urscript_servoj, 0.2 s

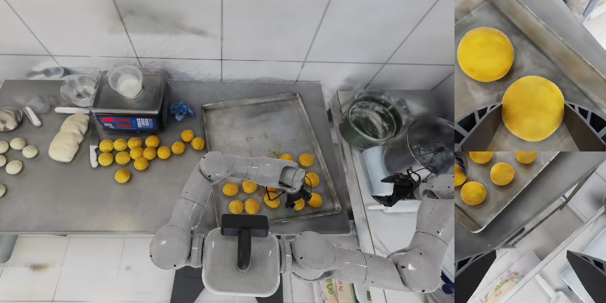R joints -24 10 22 -63 29 1 89, 284 -607 155, 27 34 -90, 79 -61 0, 88. L joints 1 -107 18 -72 -56 39 -39, 242 -282 22, -20 -35 -91, -87 50 0, 71. Camera -14 49 1135, 41 1 -91, 5 -100 1
servoj([-0.4128, 0.1806, 0.3762, -1.1006, 0.5120, 0.0216, 1.5601]) # right
rq_move(4) # right
servoj([0.0230, -1.8644, 0.3146, -1.2628, -0.9856, 0.6803, -0.6814]) # left
rq_move(55) # left

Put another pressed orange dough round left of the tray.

rq_move(0) # right
servoj([0.0174, -1.8629, 0.3078, -1.2676, -0.9896, 0.6866, -0.6859]) # left
rq_move(61) # left
